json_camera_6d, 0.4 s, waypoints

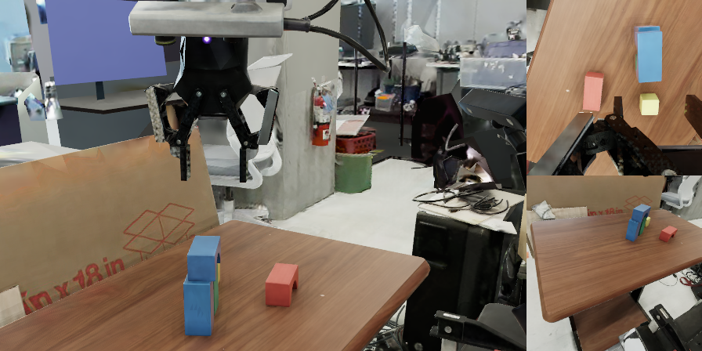R -53 -2 641, -1 97 24, -100 -3 7, 60. Camera 315, 0 -97 -24
{"arm": {"position": [-0.053, -0.002, 0.641], "rotation": [-0.074, 0.243, -0.967, -0.997, -0.026, 0.069], "gripper": 0.060}}

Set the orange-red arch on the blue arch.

{"arm": {"position": [0.023, 0.085, 0.697], "rotation": [-0.220, 0.240, -0.945, -0.975, -0.046, 0.216], "gripper": 0.060}}
